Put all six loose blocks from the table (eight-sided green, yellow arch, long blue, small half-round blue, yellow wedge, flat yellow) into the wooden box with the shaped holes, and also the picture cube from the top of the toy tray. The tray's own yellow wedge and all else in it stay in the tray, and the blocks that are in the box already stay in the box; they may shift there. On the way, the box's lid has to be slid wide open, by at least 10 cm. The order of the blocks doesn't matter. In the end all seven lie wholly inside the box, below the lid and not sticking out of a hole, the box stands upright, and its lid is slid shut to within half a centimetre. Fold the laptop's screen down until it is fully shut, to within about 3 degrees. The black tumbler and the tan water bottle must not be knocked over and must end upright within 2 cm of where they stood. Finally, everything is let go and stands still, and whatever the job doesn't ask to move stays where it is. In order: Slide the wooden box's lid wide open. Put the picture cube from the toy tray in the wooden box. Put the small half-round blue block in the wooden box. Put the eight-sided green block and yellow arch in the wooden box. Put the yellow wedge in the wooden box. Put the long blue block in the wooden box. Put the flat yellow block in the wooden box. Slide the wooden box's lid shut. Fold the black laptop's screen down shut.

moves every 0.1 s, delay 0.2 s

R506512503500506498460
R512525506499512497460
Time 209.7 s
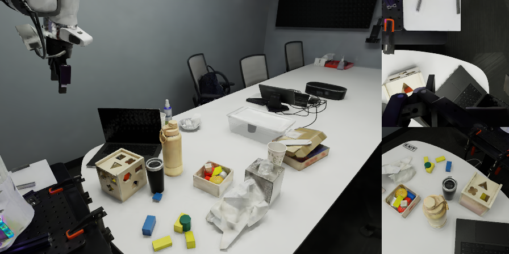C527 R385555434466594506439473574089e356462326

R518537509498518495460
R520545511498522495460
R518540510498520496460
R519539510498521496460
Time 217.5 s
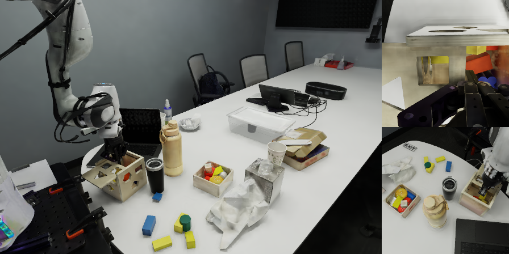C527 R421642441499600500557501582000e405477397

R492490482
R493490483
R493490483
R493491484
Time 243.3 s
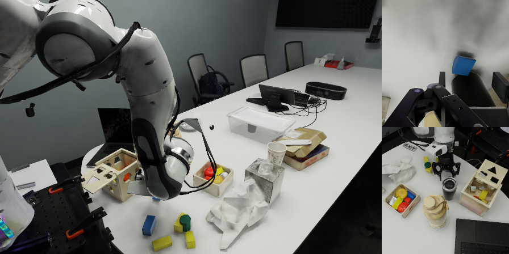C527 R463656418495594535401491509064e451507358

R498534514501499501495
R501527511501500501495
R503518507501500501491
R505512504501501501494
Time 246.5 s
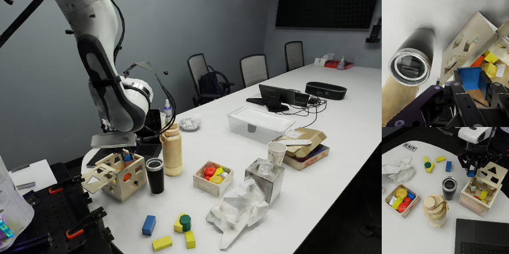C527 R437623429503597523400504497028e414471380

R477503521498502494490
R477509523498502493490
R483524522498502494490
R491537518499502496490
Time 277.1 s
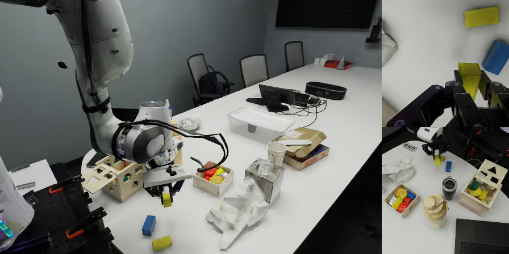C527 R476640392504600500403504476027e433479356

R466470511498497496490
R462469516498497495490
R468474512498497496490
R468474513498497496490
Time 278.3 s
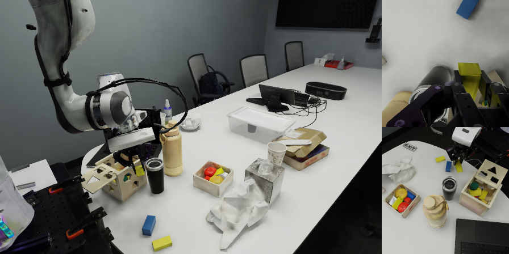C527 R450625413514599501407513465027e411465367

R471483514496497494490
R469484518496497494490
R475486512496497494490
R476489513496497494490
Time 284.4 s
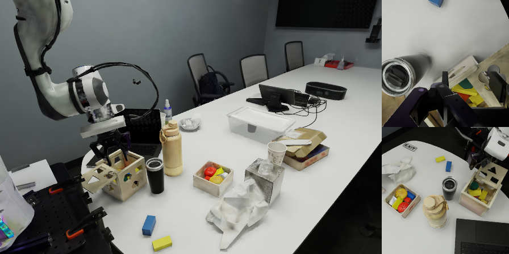C527 R431623419519597489405515472057e400462372

R518519479501511505500
R519525481501511506500
R522529483502511506500
R527534483502513506500
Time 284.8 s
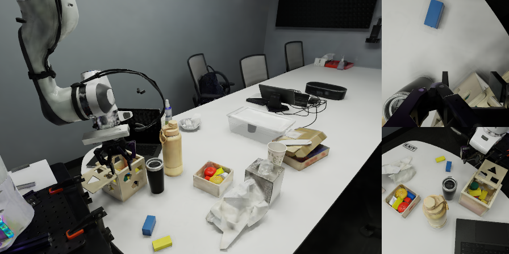C527 R437626409515598484402512484057e404463370

R524531488502510505500
R525534488502511505500
R526537489502511505500
R529540486502513506500
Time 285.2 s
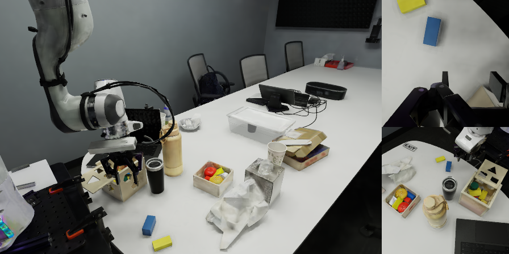C527 R443632402508598482400508496057e412467370

R525535490502511505500
R525537489502509504500
R523536490502507503500
R522535491502505503500
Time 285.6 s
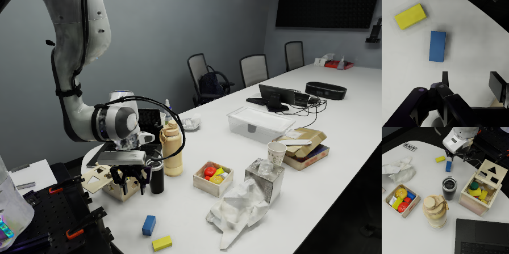C527 R449639396502598481400504507057e422473370

R521532492503504503500
R518528494503503502500
R516525495503502501500e522523503
R514522497
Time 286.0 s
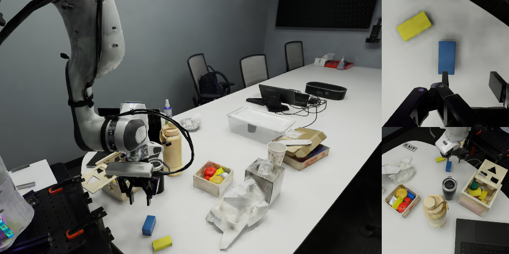C527 R454646391499598480401501513057e429478370

R512519498
R510517500
R509516500
R509515500
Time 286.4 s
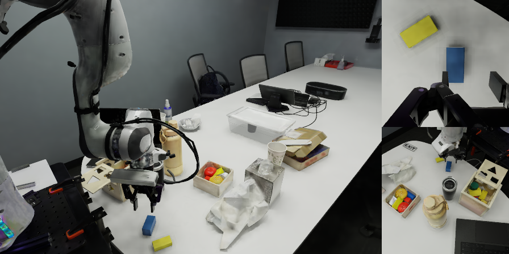C527 R457650389497598481401500516057e433482370

R509515499
R508514501
R507512502
R505511504
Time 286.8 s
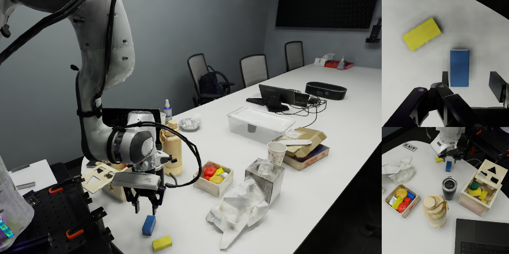C527 R459652387497598481401500516057e434484370

R505509504
R504509504
R504509504
R503508503
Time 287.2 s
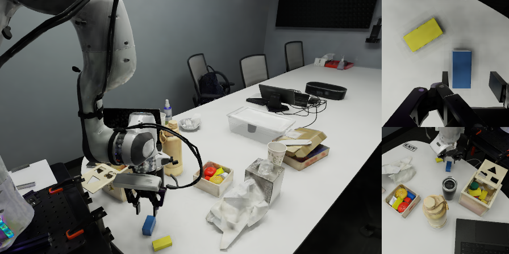C527 R459653387497598481401500516057e435485371

R502506502
R501504502
hold
hold
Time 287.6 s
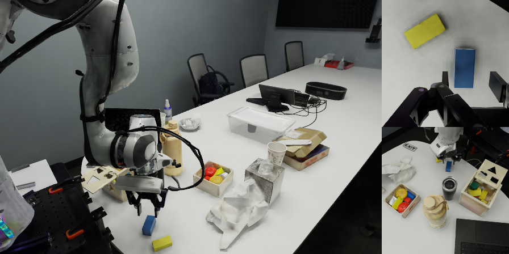C527 R460655388498598483401500514057e436486371

R500498500
R500498500
R500498500
R500498499
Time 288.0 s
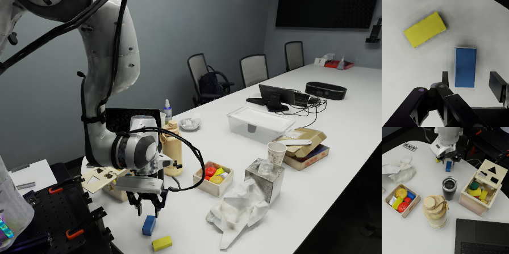C527 R460655388498598483401500514057e437487371

R500498499
R500498499
R500498499
R500498500
R500498500
R500498500
R500498500
R499498499
R499498499
R498499499
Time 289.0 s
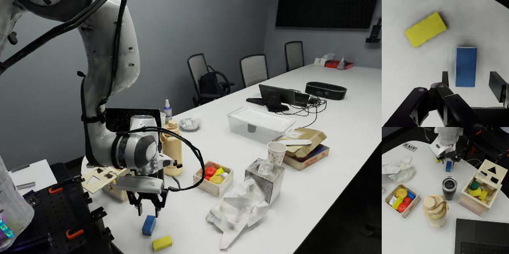C527 R461655388498598483401500515057e437487371

R498499499
R498499499
R498499499
hold
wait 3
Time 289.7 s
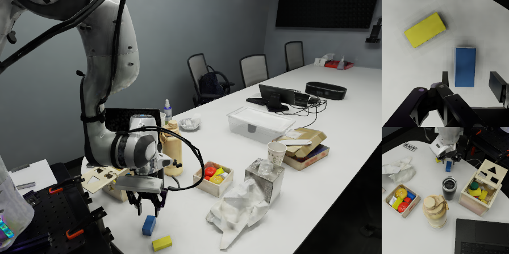C527 R460655388498598483401500515057e436487371

hold
R499511498500502501500
R498521497500504501500
R498531496500505501500
R499539496500506500500
R501534500501504500494
R503527503501502500494
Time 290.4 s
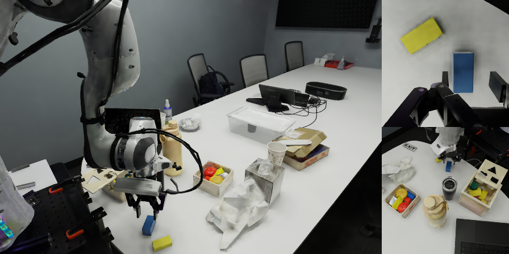C527 R459657386497598482402500518057e437488372

R504519504502501500491
R505513504502501499495
R505510504502501499489
R504510503502500500493
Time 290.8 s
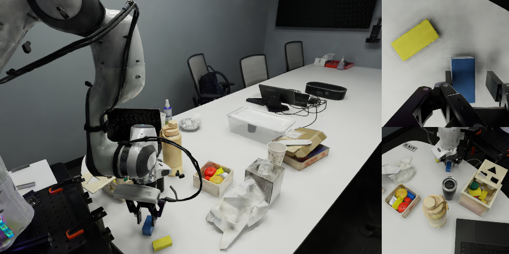C527 R458662386496598481402500520047e440493375

R503509503501500500460
R502508502501500500463
R501505501501500500466
R500504501500500500471
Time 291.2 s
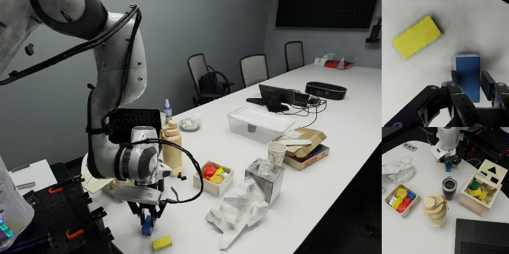C527 R459664386497598482402500520032e441494376

R500492502500500500471
R500479503500500500471
R496460513501502502490
R491441523502504504490
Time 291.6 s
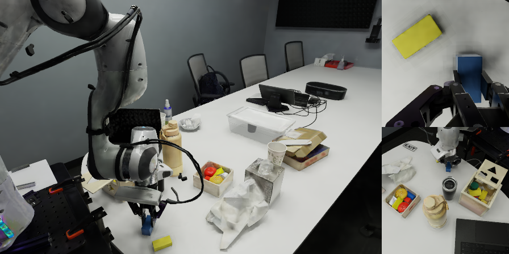C527 R460664386497598483402500520030e440494375

R482429531503506507490
R475422533504507509490
R467424534505508511490
R462430535506508512490
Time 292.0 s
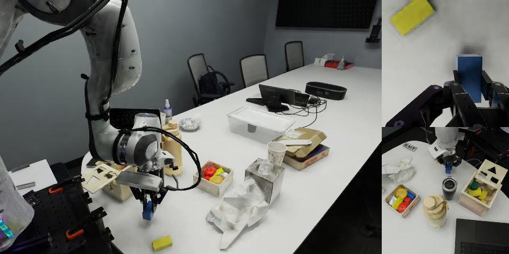C527 R459653397493599488404497527030e437487370

R458437536506509512490
R457443538506509511490
R459454533506508510490
R462462528505506509490
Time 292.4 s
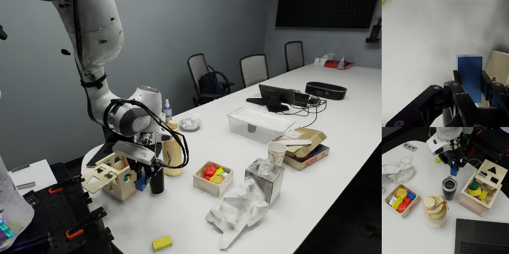C527 R452635414482598498409484538030e428475362

R465469523504505508490
R473478512502503506490e478485500
R472482513503503506490e482488502
R470484516503503506490
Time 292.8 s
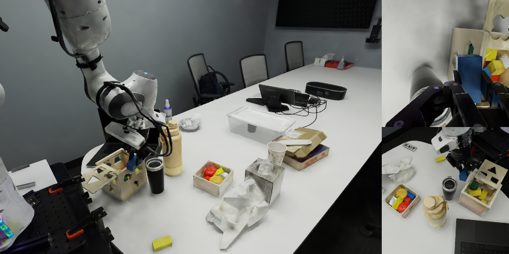C527 R442625427475597508414475545030e422471360

R466484523504504506490
R472487517503502504490
R471497516504503504490
R470508516505506504490
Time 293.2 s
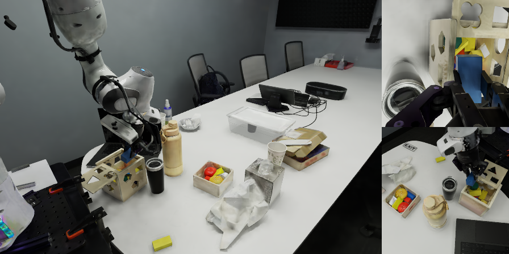C527 R435622435471595513419468549030e421470361

R467514518505507505490
R466525514504506505490
R469533509503504504490
R478528503501502503490
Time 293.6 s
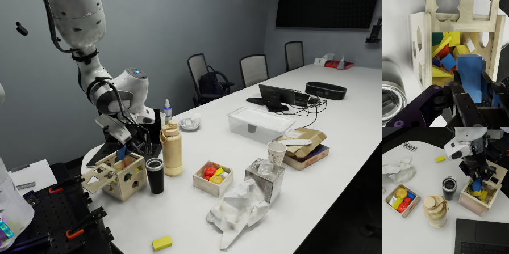C527 R429623441469593519422464551030e423472363

R481528500
R485525499
R488522499
R489519500
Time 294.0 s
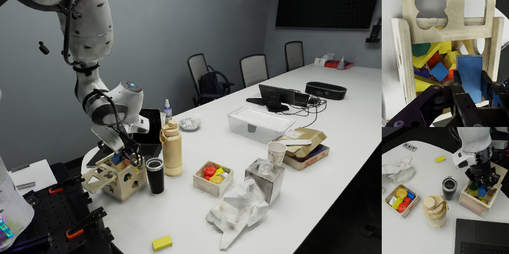C527 R422632443467592522425460553030e430478367

R491515501
R493513501
R494510500
R495509500
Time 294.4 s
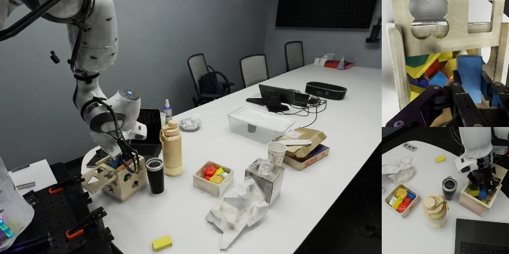C527 R419638443467592522425460553030e433483371

R495508499
R495508499
R495507499
R496505499
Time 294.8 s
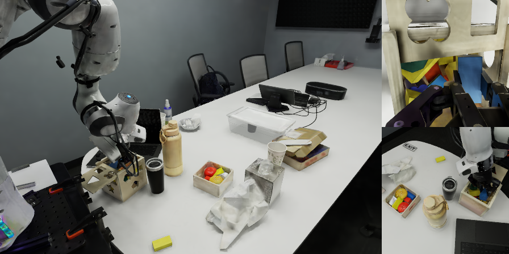C527 R418641444467592522425460553030e435485373

R497502499
R498500499
R498498498
R498498498
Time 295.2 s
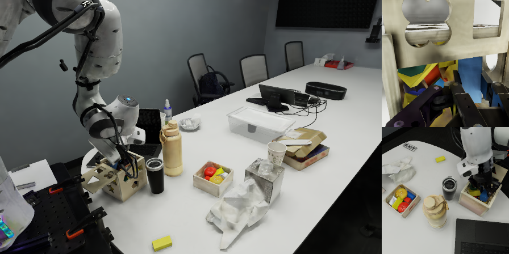C527 R417643444467592522425460553030e436487375

R498498498
R498498498
R499498497
R500498497
R500498497
R500498497
R500498497
R500498497
R500498497
R500499498
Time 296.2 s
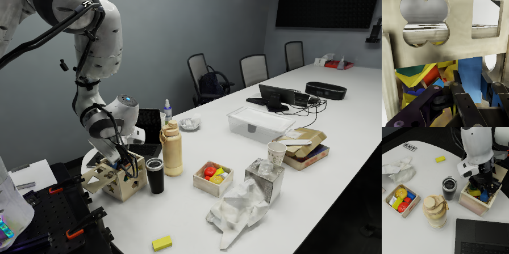C527 R417643444467592522425460552030e435487375

hold
hold
hold
hold
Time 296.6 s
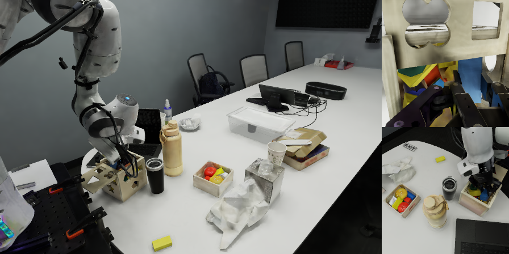C527 R417643444467592521424461552030e435486375

R499500500500500500514
R499500500500500500509
R500500500500500500509
hold
R504489498
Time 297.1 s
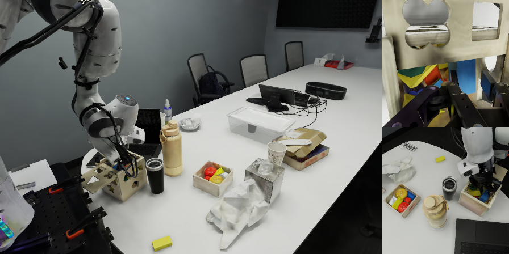C527 R417643443467592521424461552037e435486375

R509478496
R518459495
R525444495
R531446487500501500518
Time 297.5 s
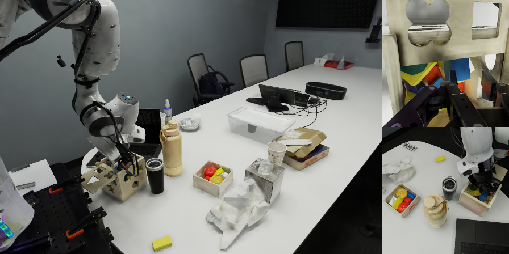C527 R418640443467592521424461552038e433484373

R533454478500502499518
R531466474500501499515
R528482469500503497506
R527493467499505496500
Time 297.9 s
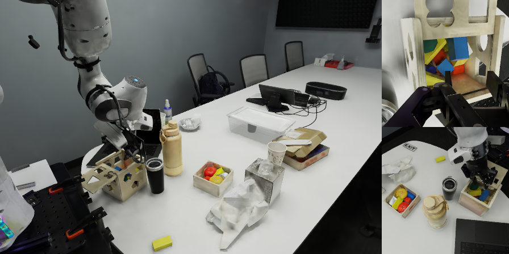C527 R428626440467592520425462555054e427475363

R526500465499506496500
R518501475500504497500
R521505474500505496500
R523509472500506494500
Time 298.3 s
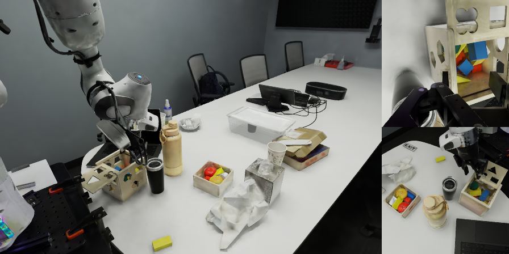C527 R436624430471594519428466560057e422470358

R528512468499507493500
R522510476500505494500
R522512476499504494500
R522513475499505494500
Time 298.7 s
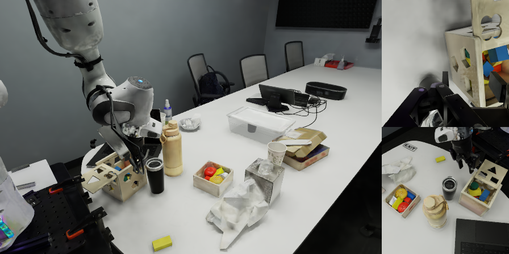C527 R442627420475595518432470567057e421470356

R525516470498506493500
R519513478499505494500
R519515478498506494500
R520517477498507494500
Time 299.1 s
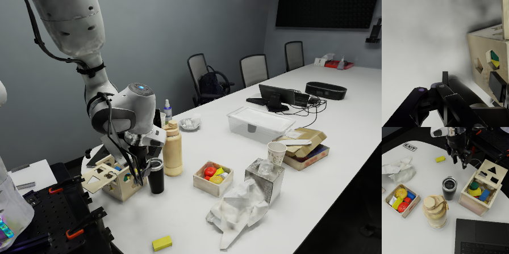C527 R448630411480597516435475572057e422470356

R522521472497508494500
R516518480499506496500
R516521479498506496500
R517524478498507496500
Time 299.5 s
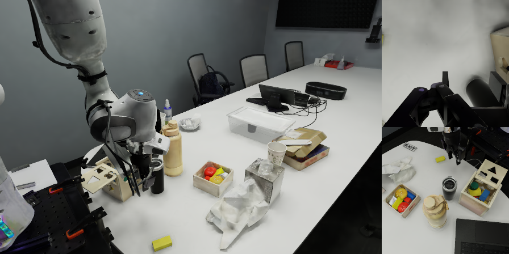C527 R454634402486598513440481577057e423471357

R521527473497508495500
R517524481498506496500
R518526480498507497500
R520529478498507497500
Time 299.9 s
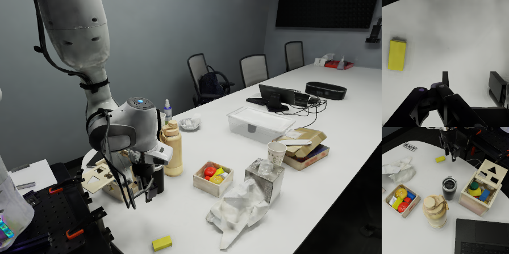C527 R459638393491599510445487582057e426473358

R523532472497508496500
R518528479498506497500
R518529479497506497500
R517528480497505497500
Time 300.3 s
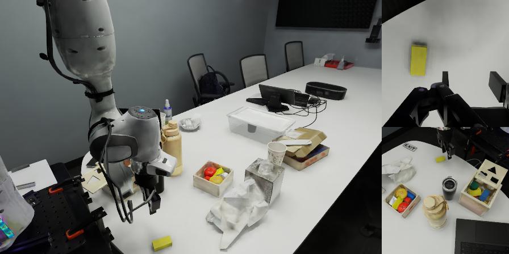C527 R464643384494600507452491587057e429476360

R518527480497505497500
R516526481497505497500
R514525484498504497500
R511523487498503498500
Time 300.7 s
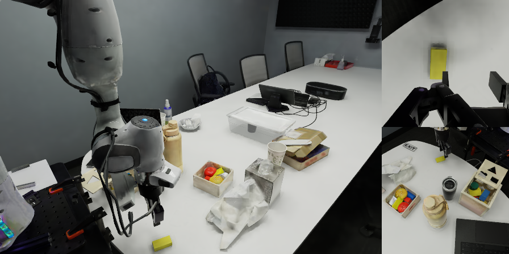C527 R468647377497600504457495590057e433480361

R509521490498503498500
R509519491499502498500
R508517493499502498500
R507517493
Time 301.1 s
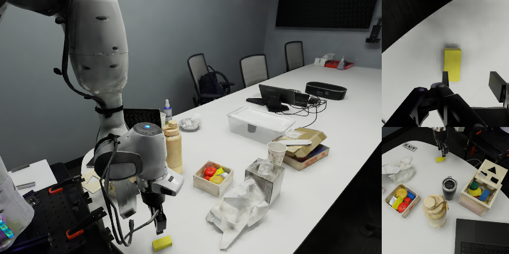C527 R471650373498600501460498592057e436483362

R507517492499502499500
R506517493
R505515495
R504514497
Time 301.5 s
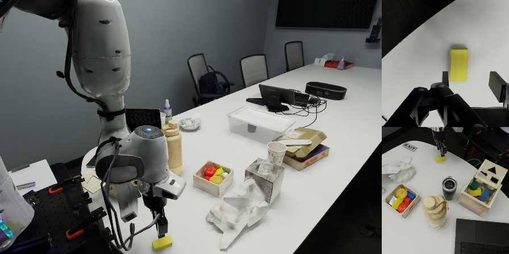C527 R472652371498600500462499592057e437484362

R503513498
R502512499
R502512499
R501512499
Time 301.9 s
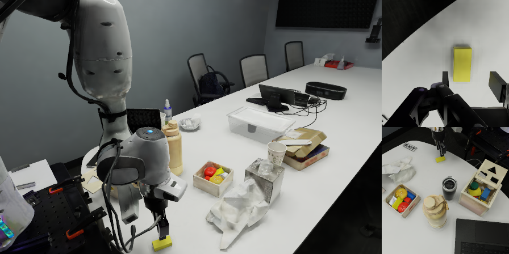C527 R473653370499600500462499593057e438485362

R501511499
R501509499
R501505499
hold
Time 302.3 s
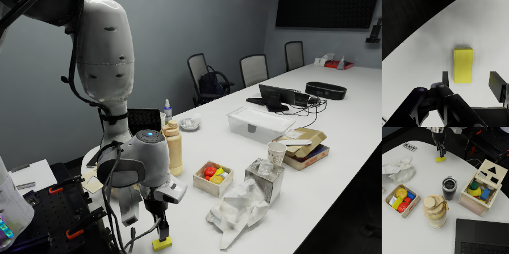C527 R473655370499600500463499593057e439487362

R501498500
R501497500
R500497500
R499497499
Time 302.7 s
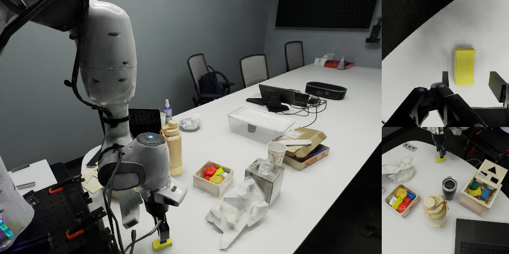C527 R473656370499600500463500593057e440489363

R499497499
R499497499
R499497500
R499497500
